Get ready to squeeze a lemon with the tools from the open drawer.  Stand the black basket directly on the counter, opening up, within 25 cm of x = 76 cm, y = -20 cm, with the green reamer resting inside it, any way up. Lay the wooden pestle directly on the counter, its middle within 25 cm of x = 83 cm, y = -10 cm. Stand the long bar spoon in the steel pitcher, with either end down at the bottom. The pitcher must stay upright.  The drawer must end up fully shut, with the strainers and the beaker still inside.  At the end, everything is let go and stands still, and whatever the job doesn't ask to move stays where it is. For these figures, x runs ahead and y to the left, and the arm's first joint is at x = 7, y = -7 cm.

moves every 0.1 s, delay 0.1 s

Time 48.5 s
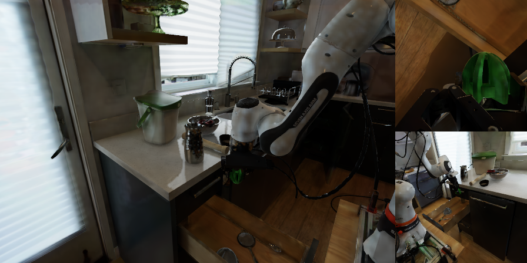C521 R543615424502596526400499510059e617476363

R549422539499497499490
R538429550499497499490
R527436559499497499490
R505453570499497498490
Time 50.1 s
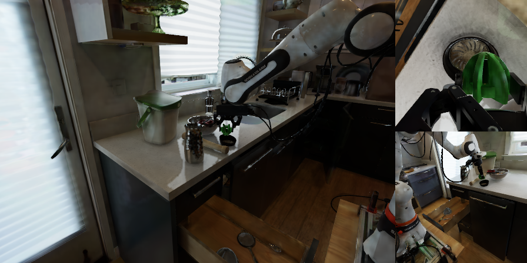C521 R538589482502596527400499509059e607485377

R503496503498498499490
R502497503
R501499502
hold
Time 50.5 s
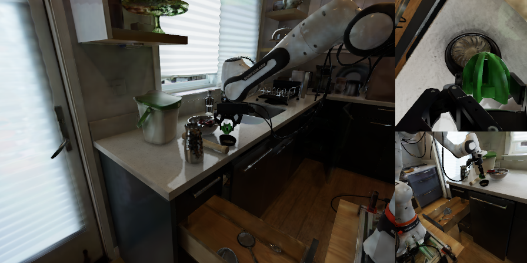C521 R539587483502597526400500508059e607485378

hold
R499501499
hold
hold
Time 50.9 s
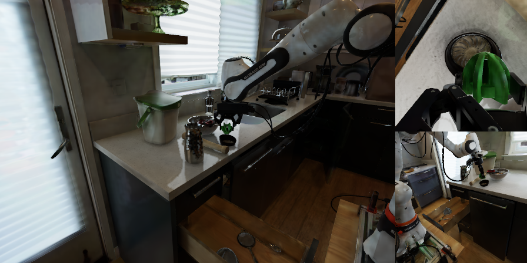C521 R538588483502597525400500507059e607485379

hold
R505509505
R509519511
R509528511
R505534509
R501532506
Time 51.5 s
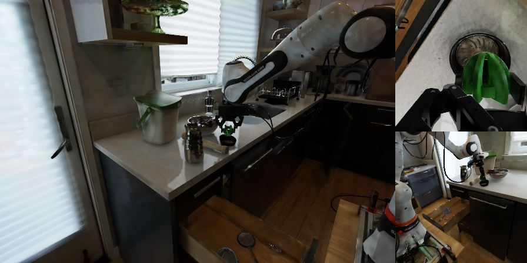C521 R541593485503597524400502508059e606487380

R498528503
R497517501
R498508501502499502490
R498501500502499502490
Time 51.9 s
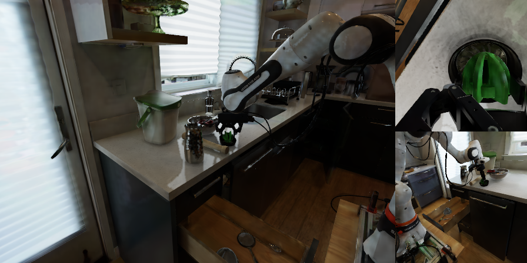C521 R541601485504597523400502508059e604489382

R499499500502499502490
R498499500502499502514
R498499500502499502511
R500499499502499502511
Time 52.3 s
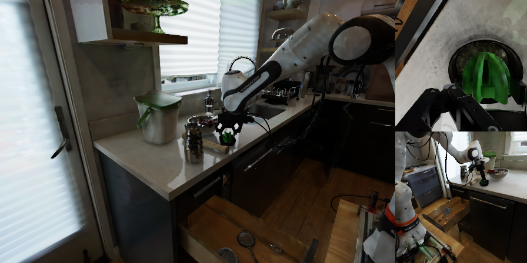C521 R541600486503597524400501508066e603489383

R501500498501500501505
R502500497
R502499497
R502497497
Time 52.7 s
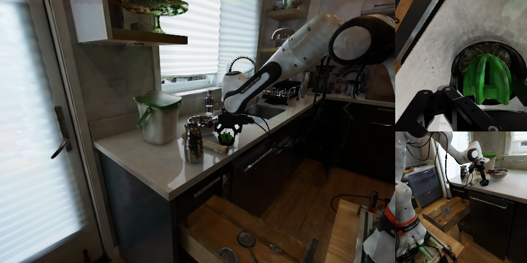C521 R540601486502597525400500507070e604489383

R501497498
R501497498
hold
hold
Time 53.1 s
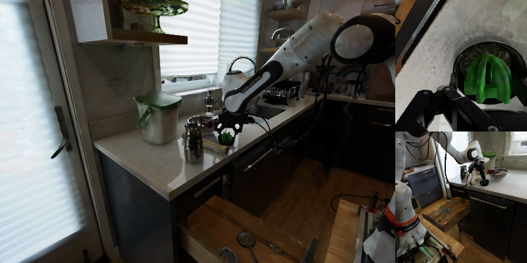C521 R541600486502597525400500507070e604489382

hold
hold
hold
hold
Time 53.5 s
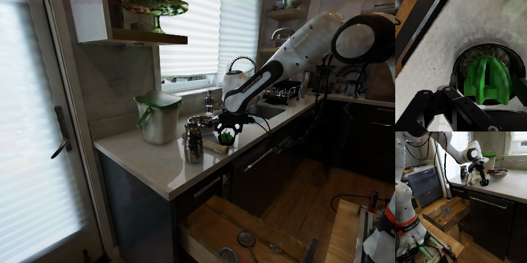C521 R541600485502597525400500507070e604489382

hold
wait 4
R500487499
R500473496
R508461478500503500500
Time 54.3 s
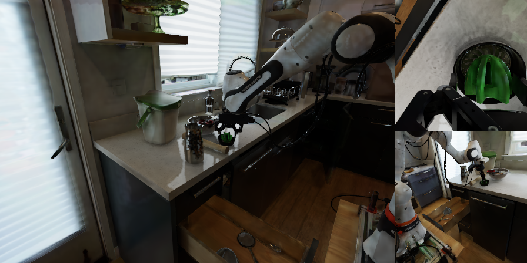C521 R541599485502597526400500507070e606487380

R516453459499505500500
R528462436498508499500
R538475419498511499500
R545486410498512500500
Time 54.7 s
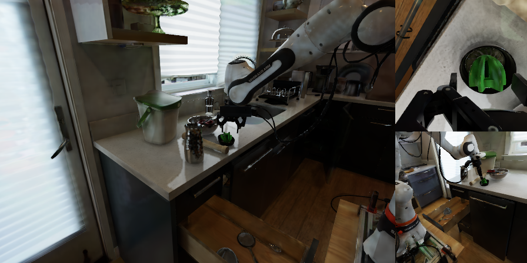C521 R544588473504597525401500515070e614480372

R547492407498512500500
R548493407498512501500
R548491409498512501500
R546492410499513501500
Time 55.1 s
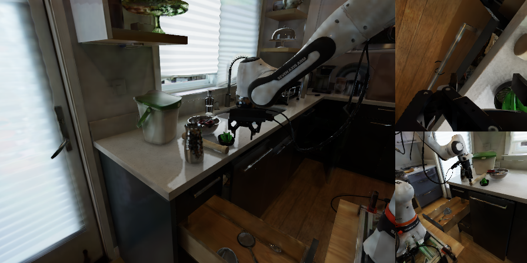C521 R556588448507597522404501528070e630473360

R545493411499513501500
R542504414500514501500
R539514417500514502500
R535531426501514501505
